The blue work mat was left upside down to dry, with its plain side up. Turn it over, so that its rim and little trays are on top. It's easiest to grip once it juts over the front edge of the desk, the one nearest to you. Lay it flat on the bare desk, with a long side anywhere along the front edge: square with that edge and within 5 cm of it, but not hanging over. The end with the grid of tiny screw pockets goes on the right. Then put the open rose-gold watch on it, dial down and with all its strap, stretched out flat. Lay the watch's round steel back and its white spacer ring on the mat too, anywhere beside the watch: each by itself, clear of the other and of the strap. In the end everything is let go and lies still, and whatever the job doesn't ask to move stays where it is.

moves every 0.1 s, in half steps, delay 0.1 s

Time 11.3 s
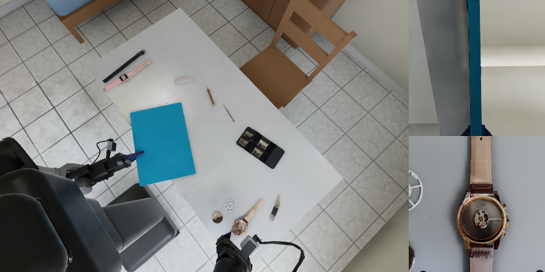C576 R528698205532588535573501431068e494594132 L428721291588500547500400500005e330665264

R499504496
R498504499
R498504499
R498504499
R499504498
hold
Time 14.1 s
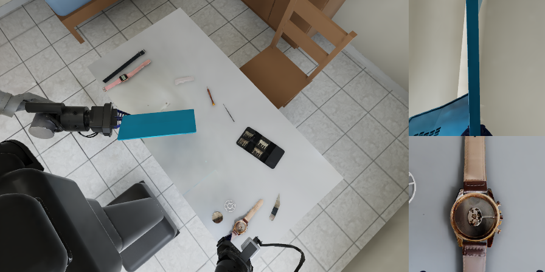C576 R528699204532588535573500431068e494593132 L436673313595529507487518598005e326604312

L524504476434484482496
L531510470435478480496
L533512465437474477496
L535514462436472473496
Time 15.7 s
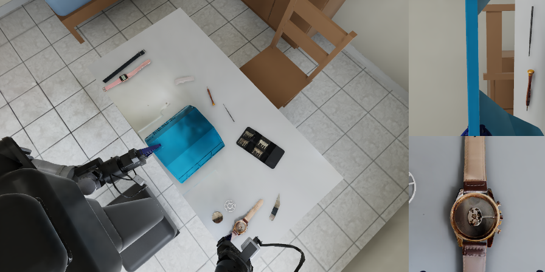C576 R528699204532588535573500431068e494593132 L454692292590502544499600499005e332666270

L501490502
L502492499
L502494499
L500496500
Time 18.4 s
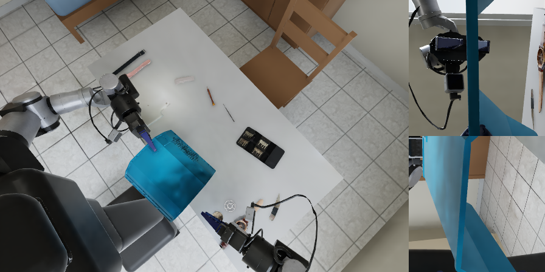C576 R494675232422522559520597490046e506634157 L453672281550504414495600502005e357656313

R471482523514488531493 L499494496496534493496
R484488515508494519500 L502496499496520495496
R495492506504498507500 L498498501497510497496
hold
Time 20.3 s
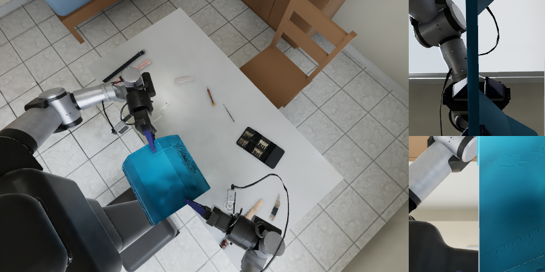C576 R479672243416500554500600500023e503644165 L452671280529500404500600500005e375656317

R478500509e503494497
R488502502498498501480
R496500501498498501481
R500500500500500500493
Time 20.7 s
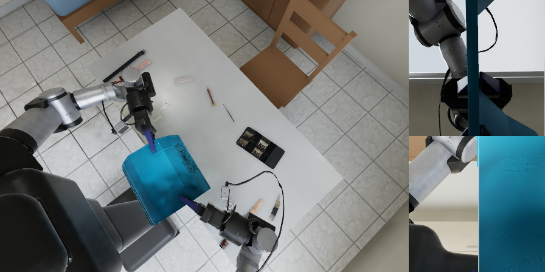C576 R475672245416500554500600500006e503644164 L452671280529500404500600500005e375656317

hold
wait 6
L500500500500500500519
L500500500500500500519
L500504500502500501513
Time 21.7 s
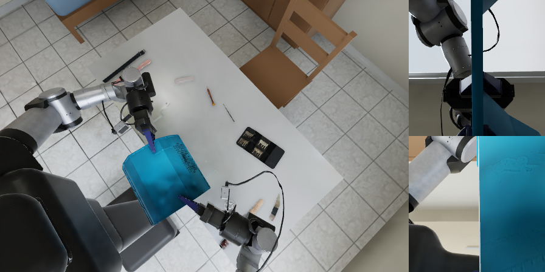C576 R475672245416500554500600500005e503644164 L452671280529499404501600499015e375656317

L498504501
hold
hold
hold
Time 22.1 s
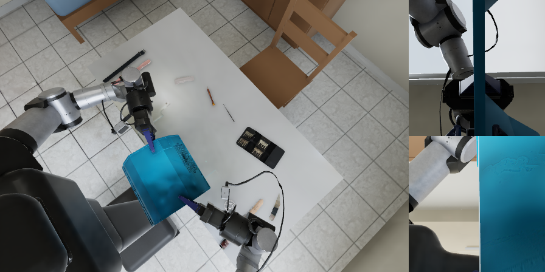C576 R475672245416500554500600500005e503644164 L452671280529500404501600500022e375656317

L499502504500500500515
L498502507500500500515
L494500521500500500508
L489498534
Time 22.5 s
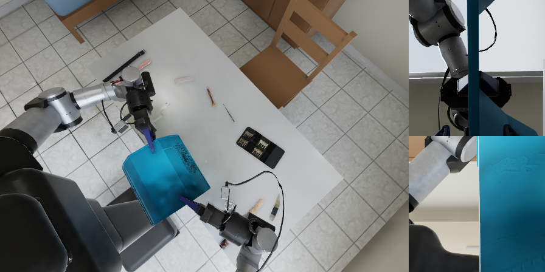C576 R475672245416500554500600500005e503644163 L452672282529500404500600500036e375655317

R501504502500512500496 L485498561500494500500
R501510504500524500496 L480498579500490500500e507466525
R501522502499542502496 L480496587500474500500e469468522
R501526504501554502496 L482500585501462502500
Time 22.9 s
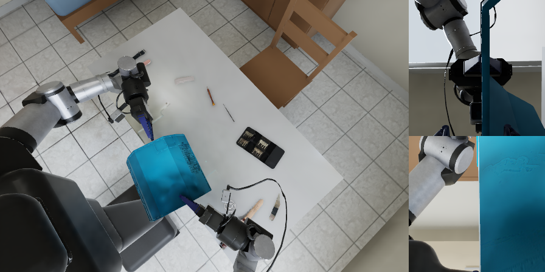C576 R476673246424500565500600500005e500644156 L448671295535499406501600500036e374651320

R500528500498556501496 L479498584500452500500
R499524502501556502496 L482496585500446500500
R496524507501556502496e398530418 L479496582500444500500
R495528512499558502496e379544430 L480494581500446500500
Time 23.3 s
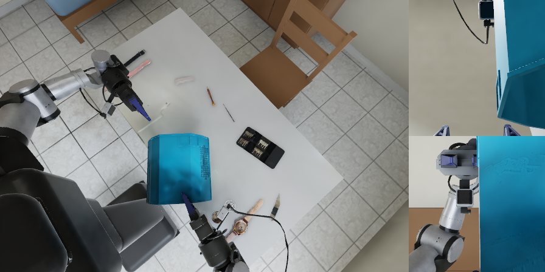C576 R477679248457500590501600500005e487644136 L445670313567500425500600500036e356648319

R502520520502560501496 L481494577500448500500
R501522525501558502496 L482494572500450500500
R499522532501558502496 L483498549500466500500
R498522534502558501496e320566525 L490498530500480500500
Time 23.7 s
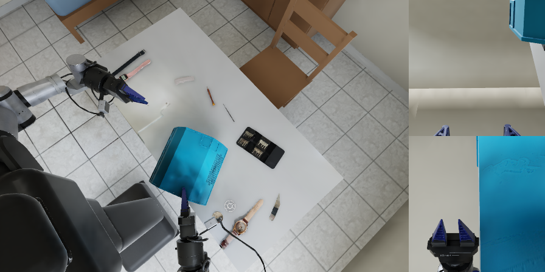C576 R478685253500501600500600499005e461654128 L442670329589500455500600500036e340646312

R498520534502556501496e305560554 L498496513500490500500
R503520532501556502496 Le498516486
R503514522501540502496 Le503518489
R498510515501524504496 L500496500
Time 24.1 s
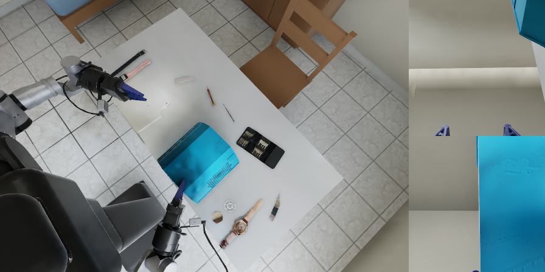C576 R479690259538500592501600500005e426664137 L441669332592501461499600500036e337647309

R498508507500512500496e446500537
R495502504e472498519
hold
hold
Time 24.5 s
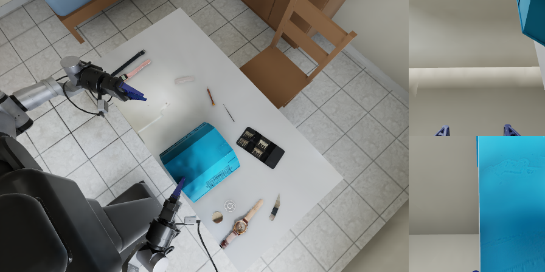C576 R478691261545500589500600501005e416665144 L441669332592500461500600500036e337647309

hold
R500514500498500501496
R500526500
R502548499494500502496
R502562501493500504496
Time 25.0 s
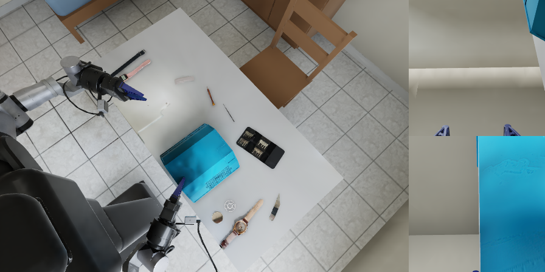C576 R478695260546501589499600499005e416665145 L441669332592500461500600500036e337647309

R502566501491500505496e490512530
R502568499489500505496e490510530
R503562497489502505496
R499556498491500505496
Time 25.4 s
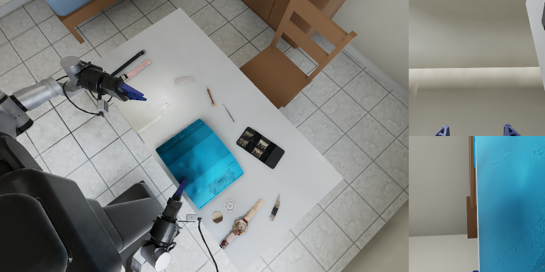C576 R479707261545508589496600493005e415667150 L441669332592500461500600500036e337647309

R500540500492500502496
R500526500
R501510502493500504514
R501502502489500505510
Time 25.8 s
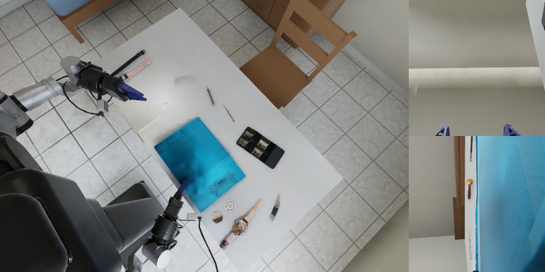C576 R479714260545513588493599488006e417668151 L441669332592500461500600500036e337647309

R498496501485498505516
R495500497482498510510
R488498487489498505506
R480496477
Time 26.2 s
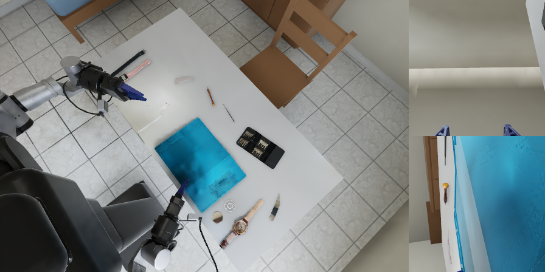C576 R479715259544525586488597478023e423667143 L441669332592500461500600500036e337647309

R475504459
R477504453496502501500
R475498445498502501500
R471490438501500498500
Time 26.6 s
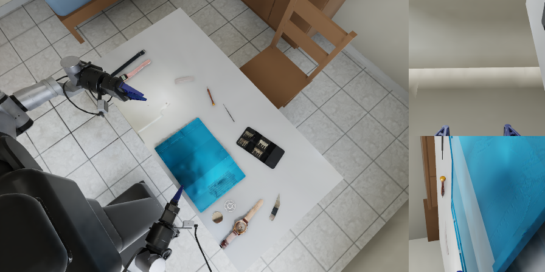C576 R474714252544526586488597477024e417662139 L441669332592500461500600500036e337647309

R478492446501500498506
R484496461502502499506
R492498481e476486505
R497506490
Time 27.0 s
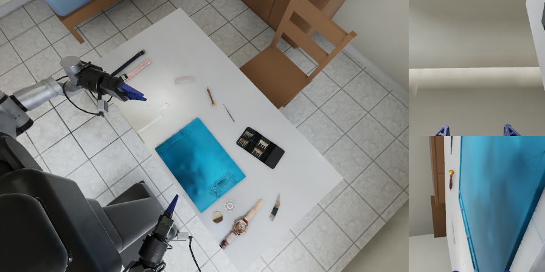C576 R470711243544523587489597480029e409655137 L441669332592500461500600500036e337647309

R499506496
R499506496
R499506498
R499506498
R499506498
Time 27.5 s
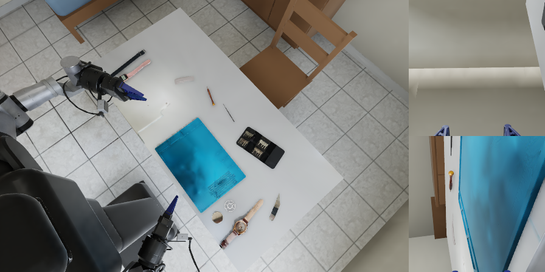C576 R469712242544523587489597480029e408655138 L441669332592500461500600500036e337647309

hold
hold
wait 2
R512494486490492495500
R527486473482482489500
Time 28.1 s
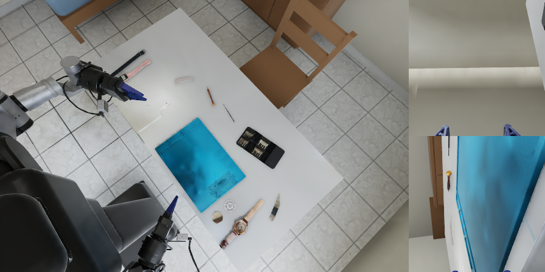C576 R470712241544525586489597477029e412653135 L441669332592500461500600500036e337647309

R550468458471468480507
R564462443461460474507
R568454442458454473508
R564456441459454475505
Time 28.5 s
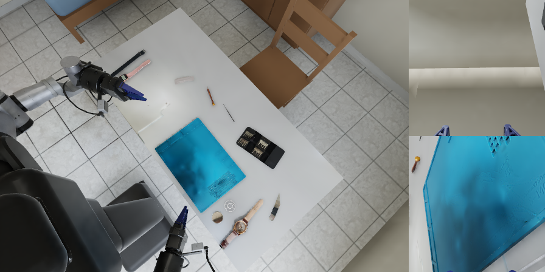C576 R481708230529542586509588454037e445640117 L441669332592500461500600500036e337647309

R572464441456456471508
R575472444454460472506
R580486453450464473509
R586502460448468474507
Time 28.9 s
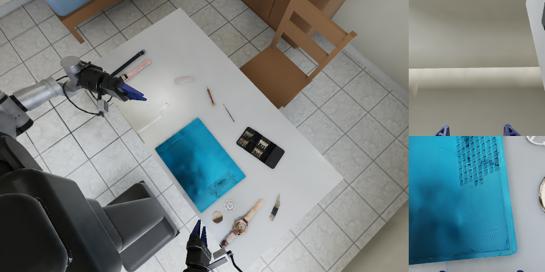C576 R497702217514566574541564435046e483605122 L441669332592500461500600500036e337647309

R597516469448472472510
R601528474445478471507
R597532477446480472510
R594532480448480474507
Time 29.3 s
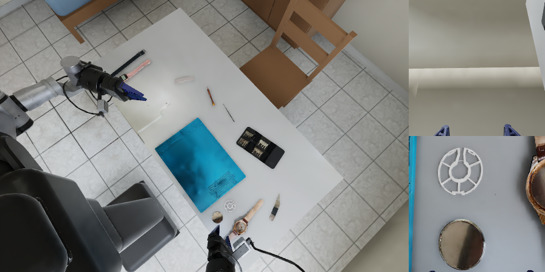C576 R517706210519587546562526426058e502581155 L441669332592500461500600500036e337647309

R569522486463486482506
R543514491478492488500
R519508492488496495500
R505504494
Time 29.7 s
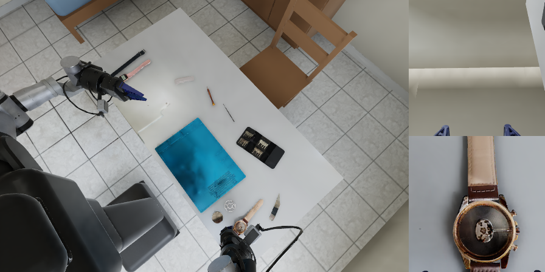C576 R530710208527592528570501429065e505577182 L441669332592500461500600500036e337647309

R499502496
R499502496
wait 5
R506510505499502502500
R509520508495502506500
R516536518493500506500
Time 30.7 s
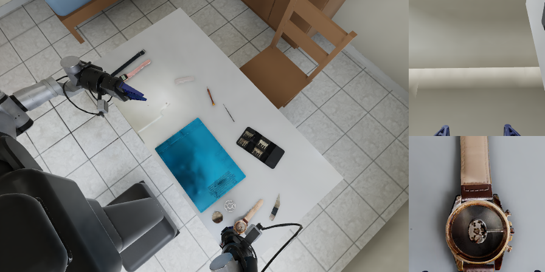C576 R531712208525593525570500429065e505579185 L441669332592500461500600500036e337647309

R520546523492502509500
R513540517495502506500
R510530512
R503520503
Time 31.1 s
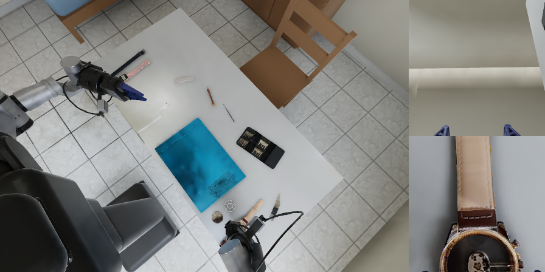C576 R533720211521596521570500428065e507585190 L441669332592500461500600500036e337647309

R501512504
R501506504500500500460
R500500500500500500460
R500500500500500500460
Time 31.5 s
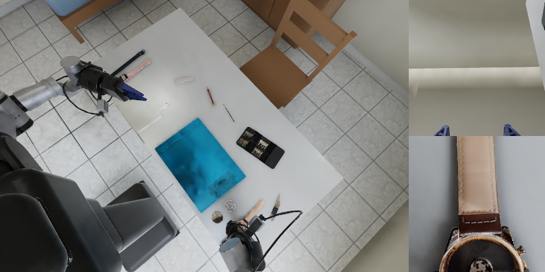C576 R534722211521596520570500428051e508587191 L441669332592500461500600500036e337647309

R499496496500500500460
R499494498500500500460
R500496500500500500460
hold
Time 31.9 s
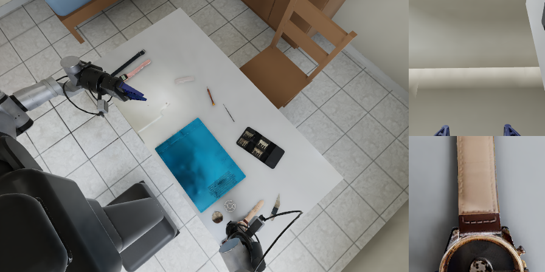C576 R534721210521596520570500428050e508587190 L441669332592500461500600500036e337647309

hold
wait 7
R501476502507492496490
R501452502514482492490
R501420502525468484490
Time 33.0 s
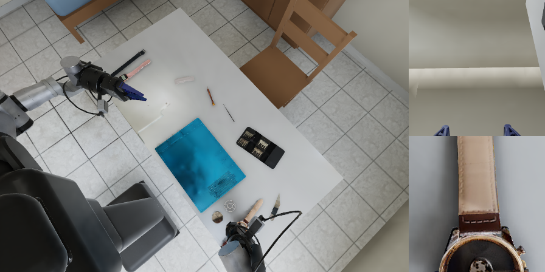C576 R534718211522594524573500432050e507584184 L441669332592500461500600500036e337647309

R499396502534458479490
R493394506536456481490
R490402509532458482490
R493442511520476490490
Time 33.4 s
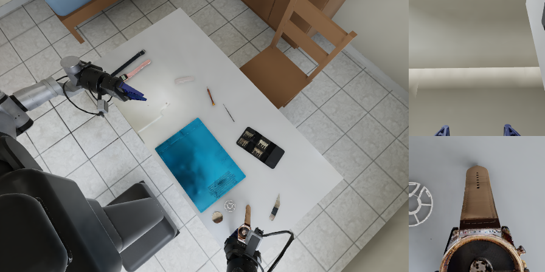C576 R533698211522583551591501459050e500579152 L441669332592500461500600500036e337647309

R457476536518462497490
R422486553520436496490
R410490562523432499490
R408494567523428499490
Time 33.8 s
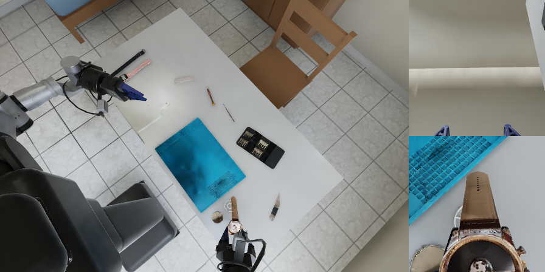C576 R521692218502574567600502495050e493593133 L441669332592500461500600500036e337647309

R418500575523438501490e488690472
R432500585521448502490
R438506592520456504490
R443516594518462505490e472708600
